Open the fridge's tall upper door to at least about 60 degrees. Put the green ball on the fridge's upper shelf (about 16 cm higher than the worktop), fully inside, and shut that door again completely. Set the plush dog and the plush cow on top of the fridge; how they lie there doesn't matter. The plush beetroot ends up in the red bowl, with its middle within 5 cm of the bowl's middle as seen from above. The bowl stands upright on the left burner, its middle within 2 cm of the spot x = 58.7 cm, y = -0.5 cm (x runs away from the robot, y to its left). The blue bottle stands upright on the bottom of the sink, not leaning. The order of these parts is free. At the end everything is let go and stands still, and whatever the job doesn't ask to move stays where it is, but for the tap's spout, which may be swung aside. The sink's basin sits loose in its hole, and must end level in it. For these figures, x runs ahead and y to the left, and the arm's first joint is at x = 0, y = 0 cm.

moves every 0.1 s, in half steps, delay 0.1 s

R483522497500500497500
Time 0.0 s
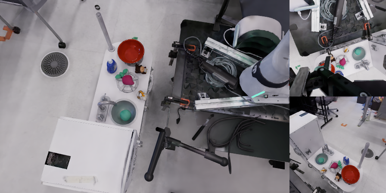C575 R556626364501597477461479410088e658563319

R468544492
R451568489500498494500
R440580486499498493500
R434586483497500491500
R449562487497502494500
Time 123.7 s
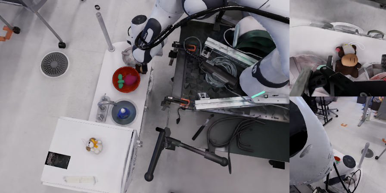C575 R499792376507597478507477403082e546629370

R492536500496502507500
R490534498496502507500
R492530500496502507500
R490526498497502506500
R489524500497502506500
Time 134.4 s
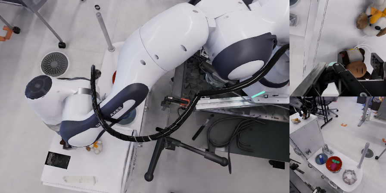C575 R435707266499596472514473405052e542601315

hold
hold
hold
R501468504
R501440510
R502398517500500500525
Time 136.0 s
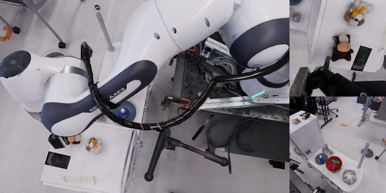C575 R435683269499596472516472405088e548590318

R506500503
R503496503
R500494503
R499496501
hold
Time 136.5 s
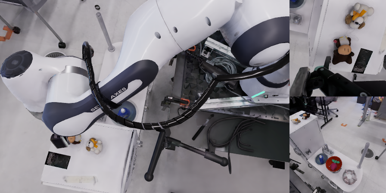C575 R436683270500596472515473405088e548589318

R496502498
R496504498
R496504501
R496502501
hold
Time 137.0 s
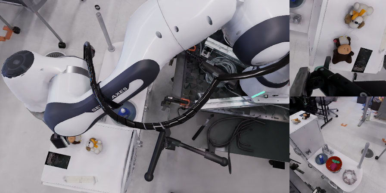C575 R436683270499596472514473405088e549588318

hold
hold
hold
hold
hold
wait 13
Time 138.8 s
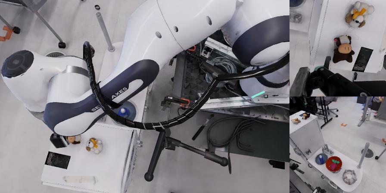C575 R435683270499596472514473405088e548589318

done
